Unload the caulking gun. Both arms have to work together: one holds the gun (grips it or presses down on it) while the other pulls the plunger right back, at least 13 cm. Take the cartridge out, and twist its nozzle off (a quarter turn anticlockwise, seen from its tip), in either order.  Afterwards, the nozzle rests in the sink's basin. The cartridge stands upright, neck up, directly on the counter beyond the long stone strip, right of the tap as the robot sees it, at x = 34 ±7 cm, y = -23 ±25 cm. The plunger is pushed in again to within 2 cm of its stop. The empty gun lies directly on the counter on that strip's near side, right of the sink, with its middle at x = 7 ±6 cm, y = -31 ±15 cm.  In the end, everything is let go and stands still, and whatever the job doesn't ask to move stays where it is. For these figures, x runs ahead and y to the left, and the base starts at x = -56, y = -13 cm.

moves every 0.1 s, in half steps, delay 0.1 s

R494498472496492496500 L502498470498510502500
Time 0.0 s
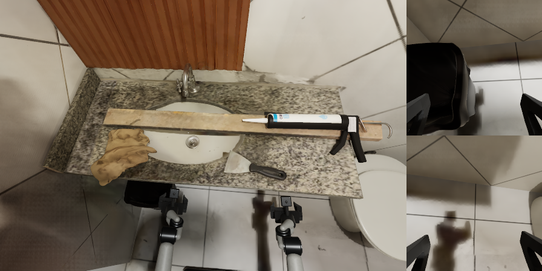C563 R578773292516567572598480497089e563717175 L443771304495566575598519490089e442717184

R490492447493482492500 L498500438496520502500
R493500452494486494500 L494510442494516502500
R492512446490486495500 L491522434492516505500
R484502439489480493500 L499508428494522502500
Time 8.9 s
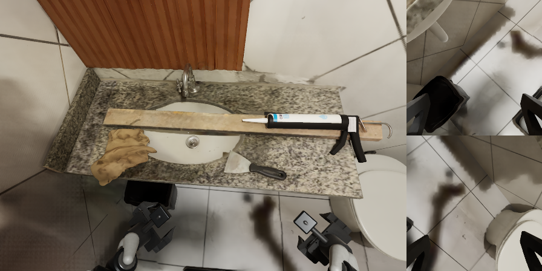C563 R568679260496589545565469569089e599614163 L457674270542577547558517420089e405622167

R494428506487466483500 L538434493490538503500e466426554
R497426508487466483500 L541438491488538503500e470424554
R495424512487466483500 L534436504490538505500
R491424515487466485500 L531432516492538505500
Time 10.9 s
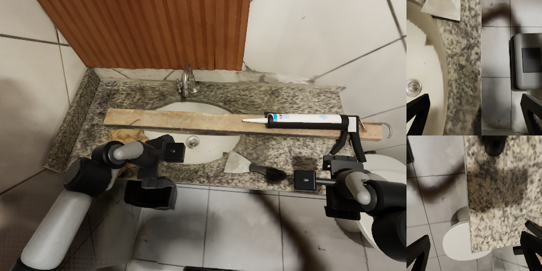C563 R567639281502599516513484598089e598580190 L470641296552585496491501400089e417595210

R499484514500496498500 L505492508
R499486508e496484506 L504494502
R498488506e498484502 L504502496
R498492504 L504502494
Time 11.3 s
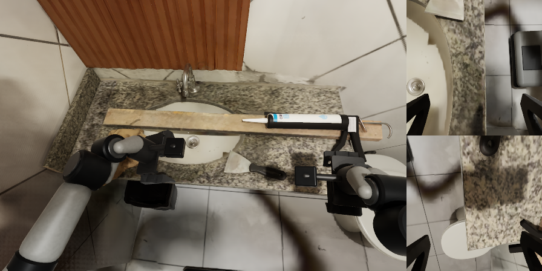C563 R567637282502599516512484598089e597579191 L470640298552585496490501401089e418592212

R500494504 L504504494
R498496502 L504504494
R498496502 L502502496
R498496502
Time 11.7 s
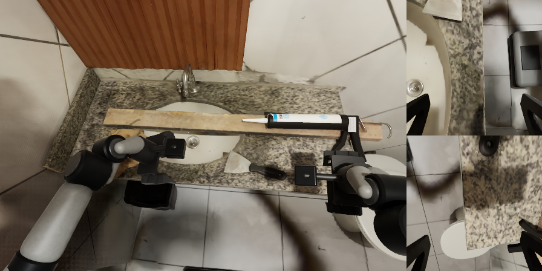C563 R567637283502599516511484598089e597579191 L470640297552585494489500401089e418592212

R500496502
hold
B504496500
B507493500
B510489500
B513487500
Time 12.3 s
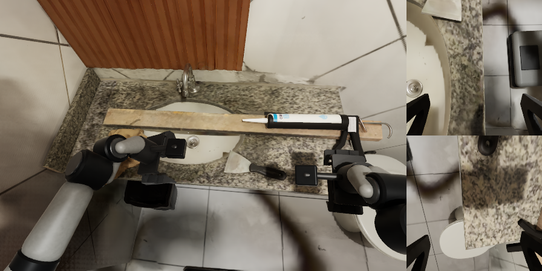C563 R568637284503599516511484598089e598578192 L471640298552585494489500401089e419592213

B513486500
B514486500
B514486500
B514486500
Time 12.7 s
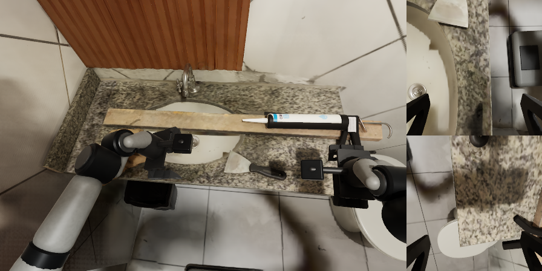C563 R572637286503599516511484598089e601578195 L475640301552585494489500401089e423592216

B514485500
B513485500
B513485500
B513486500
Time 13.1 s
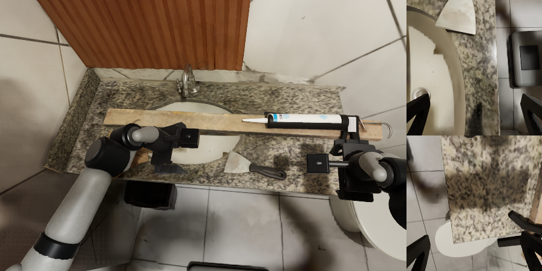C563 R576637290503599516511483598089e605578198 L479640304552585494489500401089e427592219

B514486500
B514486500
B514486500
B514486500
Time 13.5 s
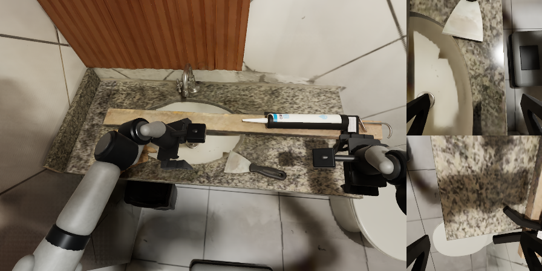C563 R579637293503599516511483598089e609578201 L482640307552585494489500401089e430592222

B513486500
B513486500
B513486500
B514486500
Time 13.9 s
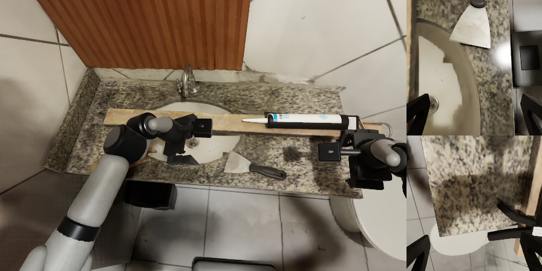C563 R584637296503599516511483598089e613578205 L487640311552585494489500401089e435592226

B514486500
B514486500
B514486500
B513486500
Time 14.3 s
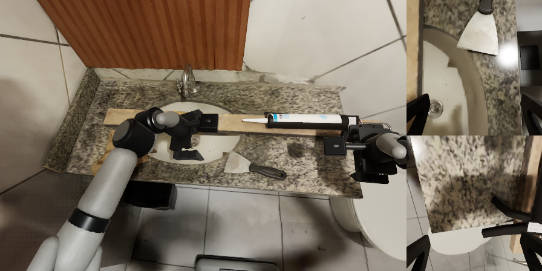C563 R587637300503599516511483598089e617578208 L490640314552585494489500401089e438592229

B513485500
B513485500
B514486500
B514486500
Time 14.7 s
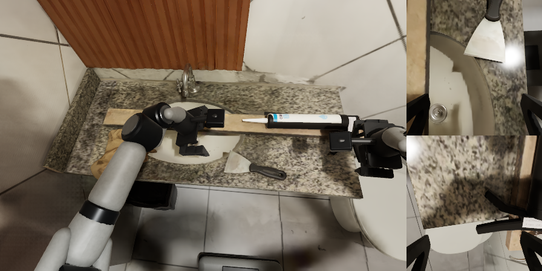C563 R591637303503599516511483598089e621578211 L494640317552585494489500401089e442592232

B514486500
B513486500
B513486500
B513486500
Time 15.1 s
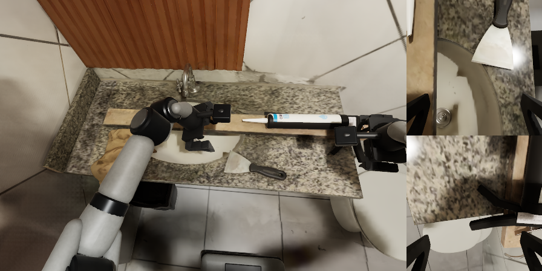C563 R595637306503599516511483598089e625578214 L498640320552585494489500401089e446592235

B514486500
B514486500
B514486500
B514486500
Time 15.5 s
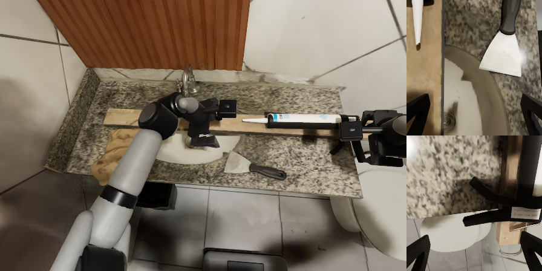C563 R599637309503599516511483598089e629578218 L502640324552585494489500401089e450592239

B513486500
B513486500
B513485500
B514485500
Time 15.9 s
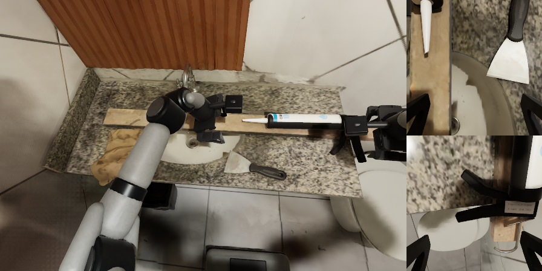C563 R603637312503599516511483598089e632578221 L506640327552585494489500401089e454592242

B514485500
B514486500
B514486500
B513486500
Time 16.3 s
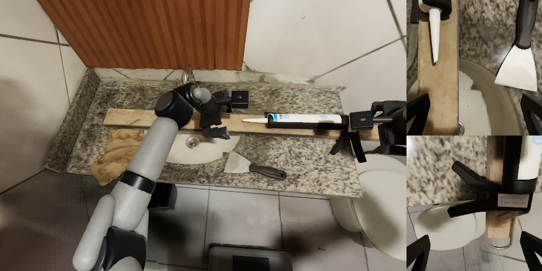C563 R607637315503599516511483598089e636578224 L510640330552585494489500401089e458592245

B513486500
B513486500
B514486500
B514486500
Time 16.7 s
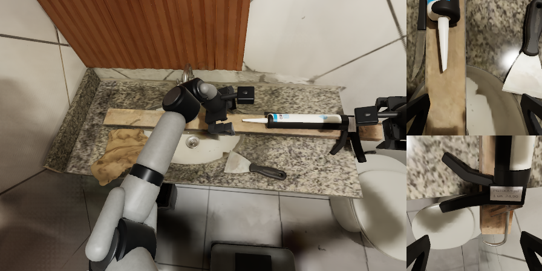C563 R610637318503599516511483598089e640578227 L513640333552585494489500401089e461592248

B514486500
B514486500
B513486500
B513486500
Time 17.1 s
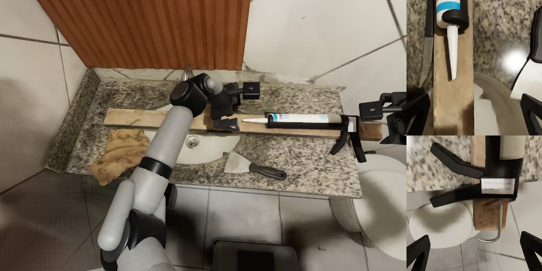C563 R614637322503599516511483598089e644578230 L517640336552585494489500401089e465592251

B513486500
B514486500
B514486500
B514485500
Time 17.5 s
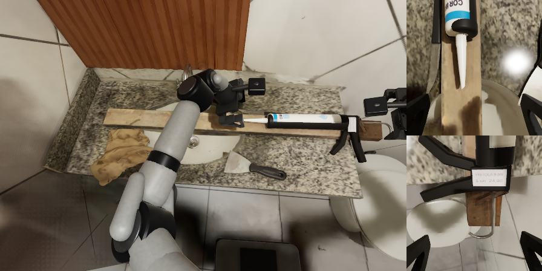C563 R618637325503599516511483598089e648578233 L521640339552585494489500401089e469592254

B514485500
B513485500
B513486500
B513486500
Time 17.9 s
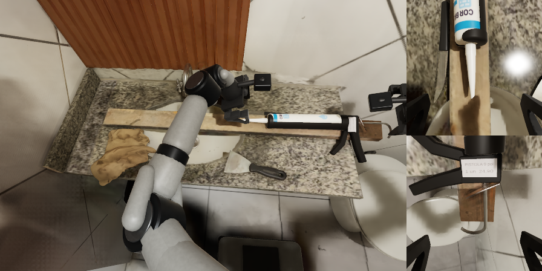C563 R622637328503599516511483598089e652578237 L525640343552585494489500401089e473592258

B514486500
B514486500
B514486500
B514486500
